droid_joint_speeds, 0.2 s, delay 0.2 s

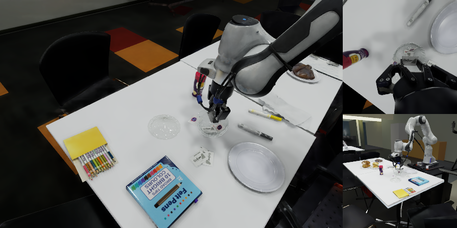R joints -5 28 11 -126 -13 154 -49, 548 65 81, 0 -2 -100, -90 43 -1, 53. Camera 250 526 597, 53 -46 -71, -59 -80 7

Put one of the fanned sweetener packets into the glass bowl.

[0.00, 0.00, 0.00, 0.00, 0.00, -0.01, 0.01, 0.85]
